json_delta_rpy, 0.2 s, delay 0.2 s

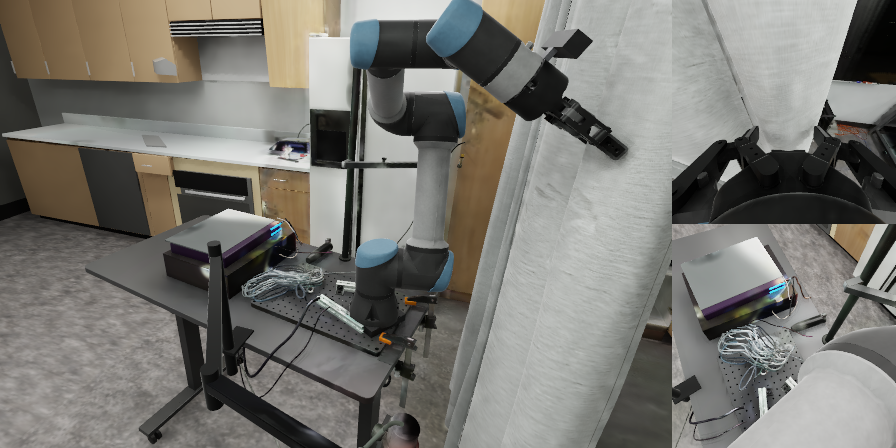R -482 10 622, -60 -57 -56, -68 73 -1, 85. Camera -703 661 746, 73 -54 -41, -59 -80 0

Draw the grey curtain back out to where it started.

{"arm": {"position": {"x": -2.5, "y": 4.0, "z": 0.0}}}
